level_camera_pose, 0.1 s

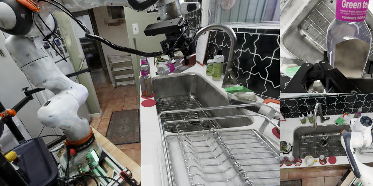R 147 158 568, 17 98 7, -68 6 73, 59. Camera 675, -6 44 90, 99 13 0
R537540392517598507432506573059

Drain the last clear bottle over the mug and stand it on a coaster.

R535536412520598501457508590019
